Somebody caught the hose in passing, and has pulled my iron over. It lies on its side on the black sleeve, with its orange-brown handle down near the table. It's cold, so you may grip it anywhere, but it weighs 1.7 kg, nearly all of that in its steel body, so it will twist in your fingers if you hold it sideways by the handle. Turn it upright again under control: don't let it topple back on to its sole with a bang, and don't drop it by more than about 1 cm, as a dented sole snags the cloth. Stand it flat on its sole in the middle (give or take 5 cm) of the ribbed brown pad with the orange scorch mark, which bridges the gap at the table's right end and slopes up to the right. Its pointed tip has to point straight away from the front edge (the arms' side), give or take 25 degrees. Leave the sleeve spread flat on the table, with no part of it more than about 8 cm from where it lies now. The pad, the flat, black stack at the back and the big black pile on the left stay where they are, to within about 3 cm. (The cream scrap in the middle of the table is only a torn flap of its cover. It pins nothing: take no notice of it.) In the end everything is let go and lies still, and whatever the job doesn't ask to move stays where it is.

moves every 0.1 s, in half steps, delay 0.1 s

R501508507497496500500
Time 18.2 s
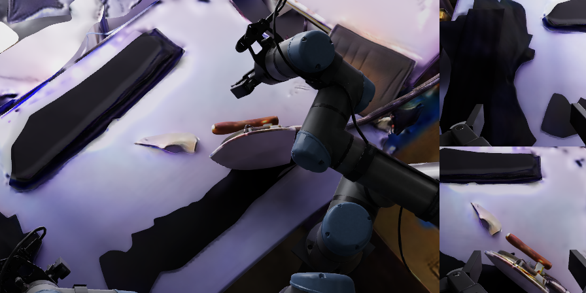C567 R511826429464588532568501574088 L403828311465588531567501574088

R503518514493492499500
R506542531486484497500
R507558541480476497500
R513584558470464496489
R514600565463458495489
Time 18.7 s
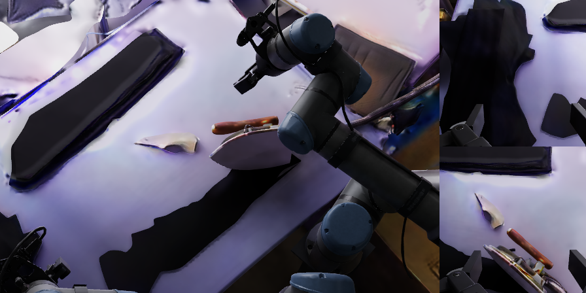C567 R512834434463591519559508581087 L403828311465588531567501574088

R516614569459452493479
R513616564459452496489
R514620556458450495479
R513618552458452495489
R513620544459452493483
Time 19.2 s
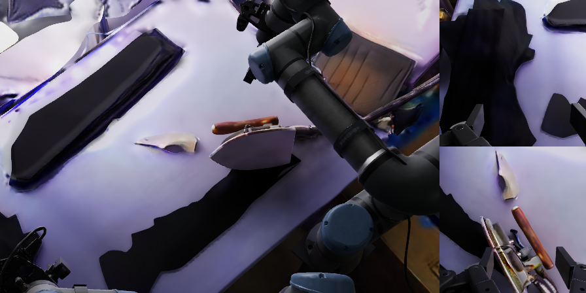C567 R516862449470591471524536590056 L403828311465588531567501574088

R512622540459452496493
R509624531458452495493
R507624527458450495500
R507620518460452495500
R507616513463454495500
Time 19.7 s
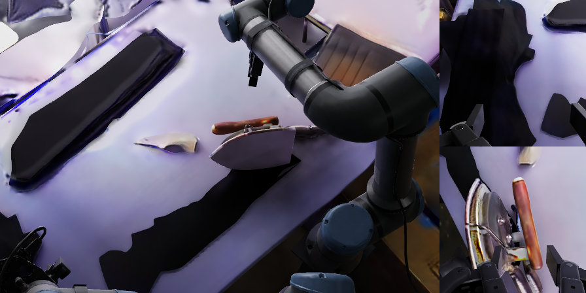C567 R518890456491576436494564577048 L403828311465588531567501574088

R504592507470464496500
R501572504476472496500
R501542501486484497500
R500528500490490499500
R500510500
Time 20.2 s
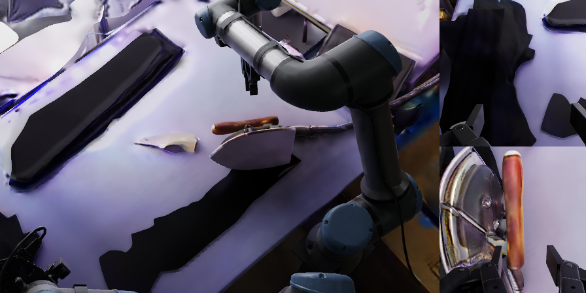C567 R519904457507565424482576563048 L403828311465588531567501574088

R500504500
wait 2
R500504492
R500508480
R500520458
R500528443500500503500
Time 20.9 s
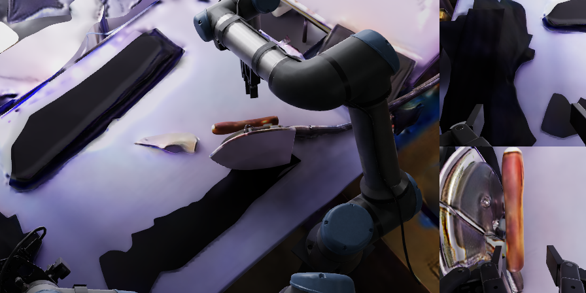C567 R519906455508563423481577561048 L403828311465588531567501574088

R501540431
R502544432
R504542442
R504536453
R501526467
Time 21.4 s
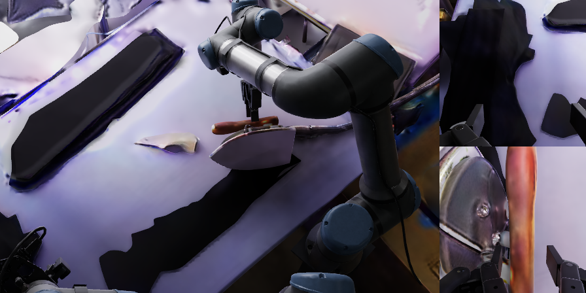C567 R519915441507563423480577561048 L403828311465588531567501574088

R500520472
R500512483
R501508487
R500504494501500501460
R499502496501500501460
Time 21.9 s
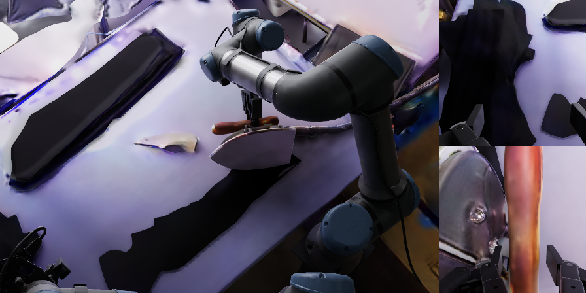C567 R520919436507563423480577561048 L403828311465588531567501574088

R499500499501500501460
R499500501500500500466
R499500501500500500469
R499500501500500500469
R500500500500500500469
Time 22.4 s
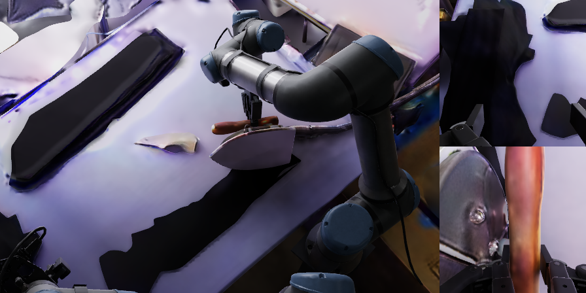C567 R520919436507564423480576561031 L403828311465588531567501574088

hold
R499496499506502500490
R500492497510502501490
R503480492523502503490
R506472489533502504490
R506464480547504501490
R506464477552506501490
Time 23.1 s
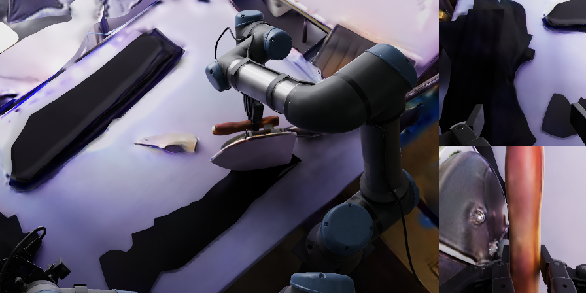C567 R520916434505575434479565573031 L403828311465588531567501574088

R504462470554504500490
R504464470554504500490
R503466463552502498490
R503468460554502500490
R504470456544500501490
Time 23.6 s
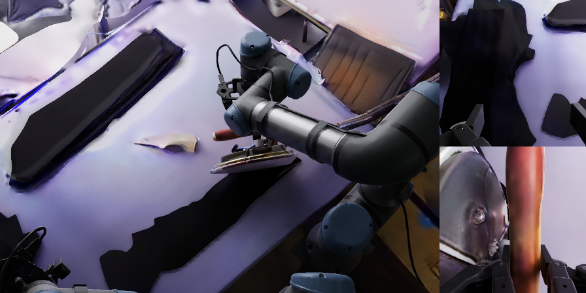C567 R521908427503595470482530594031 L403828311465588531567501574088

R507474453534500503490
R508478452518500501490
R511482449510500501490
R512488448
R514492446
